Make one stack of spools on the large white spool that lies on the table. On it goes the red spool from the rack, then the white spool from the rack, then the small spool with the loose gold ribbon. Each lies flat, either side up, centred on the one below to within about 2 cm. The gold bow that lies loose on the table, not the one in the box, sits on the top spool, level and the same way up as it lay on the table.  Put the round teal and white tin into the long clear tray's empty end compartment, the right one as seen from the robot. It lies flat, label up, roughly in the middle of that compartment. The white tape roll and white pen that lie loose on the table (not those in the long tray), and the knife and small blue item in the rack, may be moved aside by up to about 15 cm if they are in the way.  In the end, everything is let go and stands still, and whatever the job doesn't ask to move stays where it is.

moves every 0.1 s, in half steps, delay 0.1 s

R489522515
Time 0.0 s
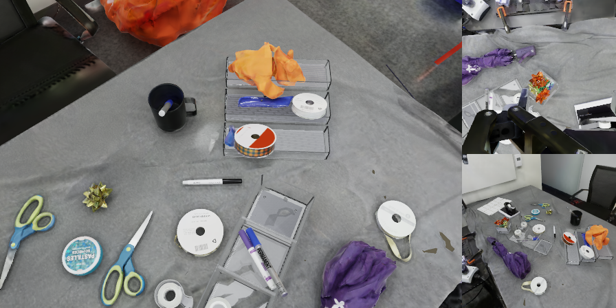C563 R481583210519598489418509444087e561521144

R478542531502498502500
R460580559502496504500
R446610583502494506500
R439628598502492506500
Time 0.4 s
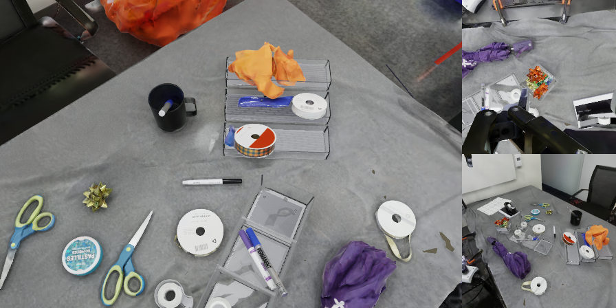C563 R477589214517598490418508443087e558520147

R437638608502492506500
R436638610504492506500
R434636610504492506500
R434634610504490506500
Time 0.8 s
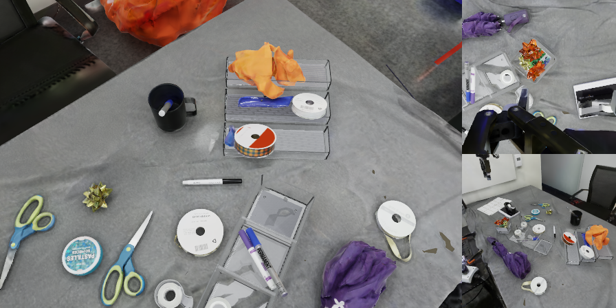C563 R468607227514599491419506441087e550519157

R432632610503490508500
R430630614503490508500
R426628617503490508500
R424628619504492506500
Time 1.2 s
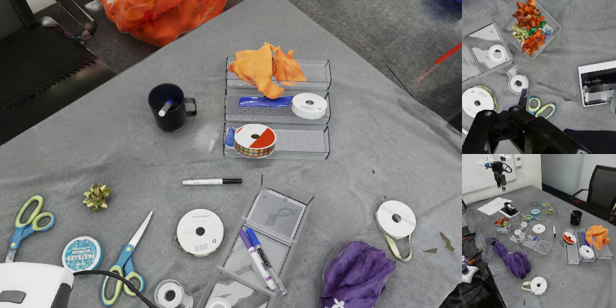C563 R458631243509599494422503438087e537522173

R422630621504492506500
R420632621504492506500
R420634623503490508500
R420634623503490508500
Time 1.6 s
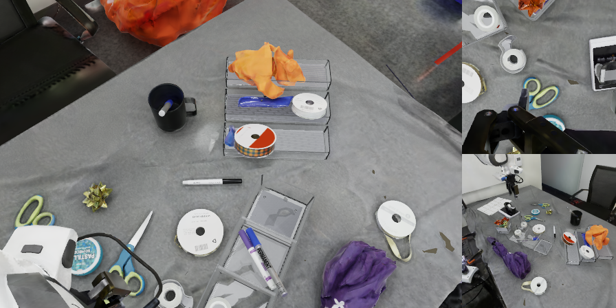C563 R448651257505600496424502435087e524531189

R419636625504492506500
R419634625504492506500
R418634623504494506500
R424620613504494504500
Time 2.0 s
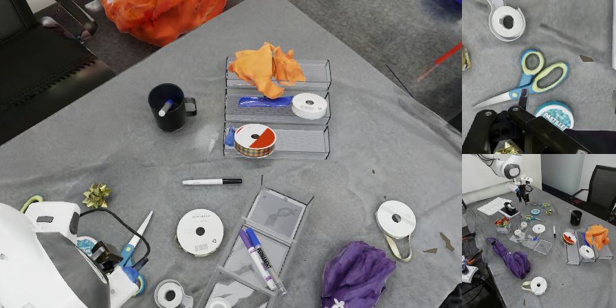C563 R438671272502600497426500433087e513546203

R431606604504494504500
R444578584504496504500
R455554569504496502500
R471526550
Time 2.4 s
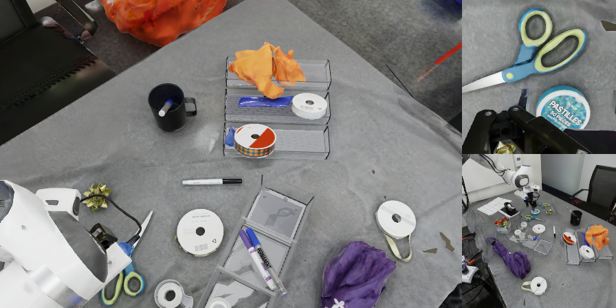C563 R430687283500600498427499432087e506562213

R482508535
R490498523
R497494516
R499494512
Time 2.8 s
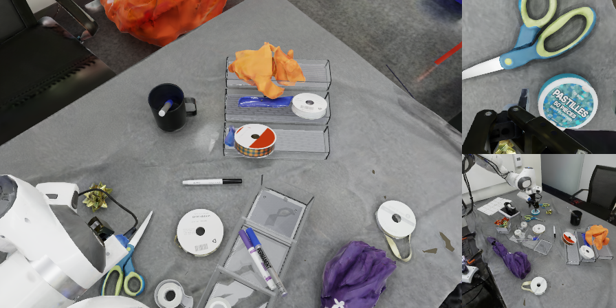C563 R427690287499600499427498432087e504568215

R501496508
R502500504
R502502502
R502504500
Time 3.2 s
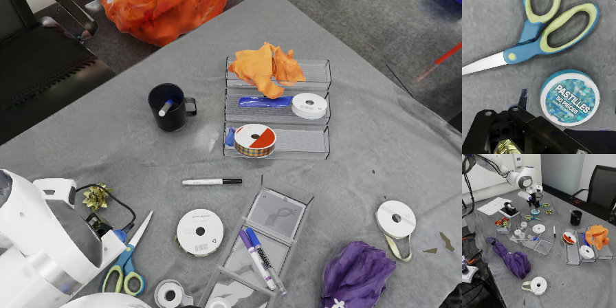C563 R427689288500600499428499431087e504569215

hold
hold
hold
hold
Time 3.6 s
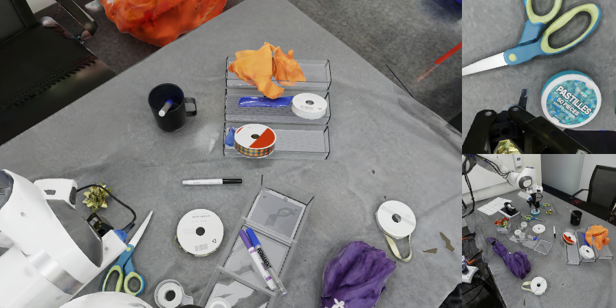C563 R427689288500600499428499431087e504569215

hold
R497508492
R493518483
R493528483
R495536488
R496540496
R496540504
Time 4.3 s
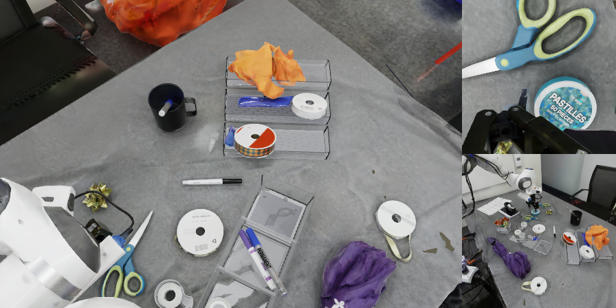C563 R427693286501600498429500430087e503571215

R489536511504504504500
R483532519504504504500
R476526524504504504500
R472522526504504504500
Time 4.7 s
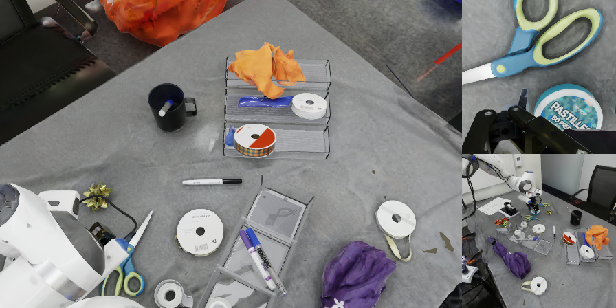C563 R427697286502600498429500430087e502574216

R472520526
R474518526
R481514519
R487510513
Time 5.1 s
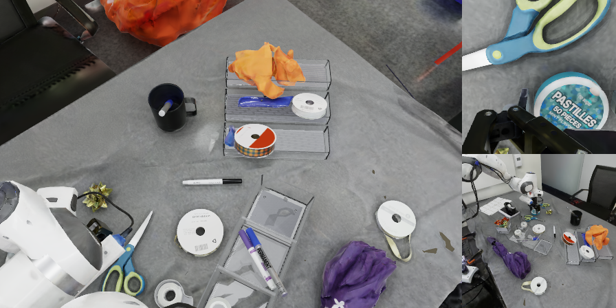C563 R423700289500600499428499430087e501579217

R491506507
R496502504
hold
hold
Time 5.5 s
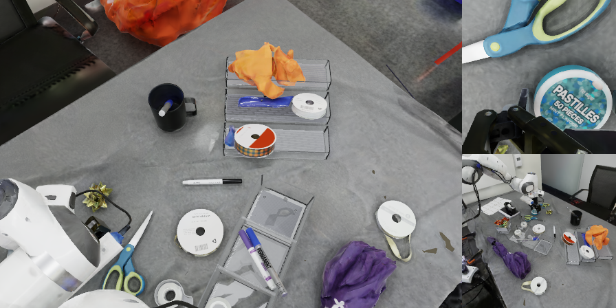C563 R422701290500600499428499430087e500581217

hold
hold
hold
R500500498500500500460
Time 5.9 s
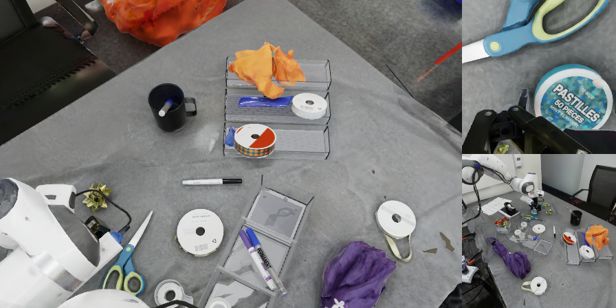C563 R422701291500600499428499431087e500582217

R500500498500500500460
R500500498500500500460
R500500498500500500460
R500500500500500500460
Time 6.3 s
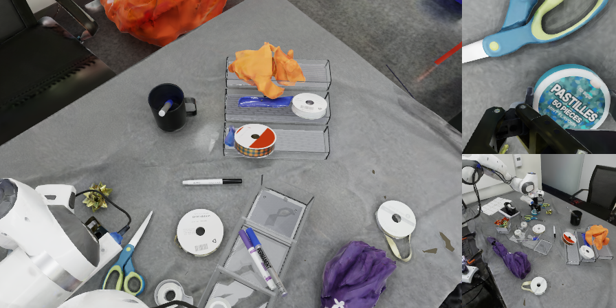C563 R422701290500600499428499431077e500582217

R502500500500500500460
R500500498
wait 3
R500472500
R502446500
R508408501
R516378499
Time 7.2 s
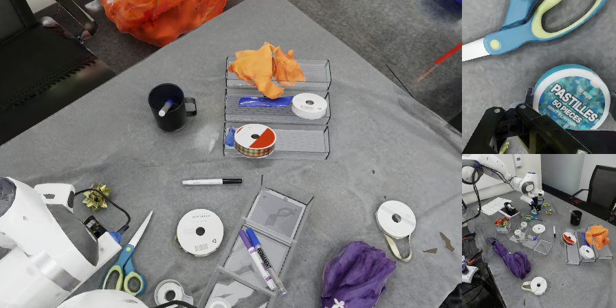C563 R422699291500600500427500431077e500580217

R568392507498506500490
R619418512498512500490
R667454517496516500490
R687476517496518502490
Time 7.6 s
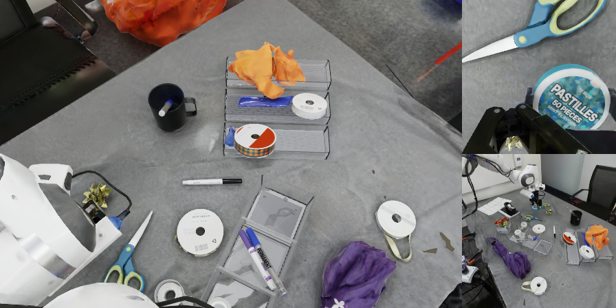C563 R429685295501600501425501434077e505570216

R689484515498518504490
R684484510498518506490
R680482508500516506490
R676478508500516506490
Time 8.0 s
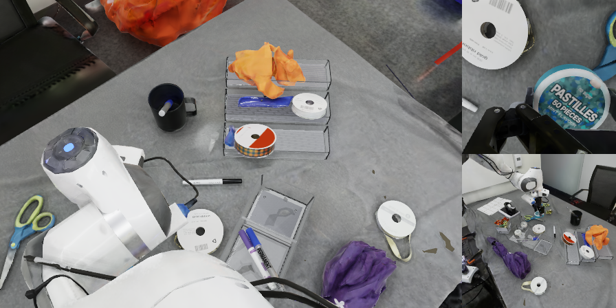C563 R457685302503600500418502443077e516560218

R672478508500516506490
R670478509501516508490
R667478513501514508490
R667480515501514508490
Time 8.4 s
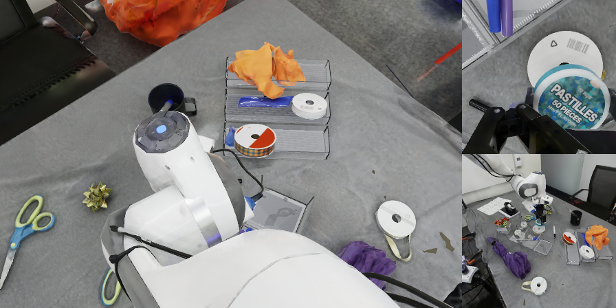C563 R481685306503600499413502451077e525554219

R663480515501512508490
R659480517503510508490
R637482515503508508490
R617482512504506506490
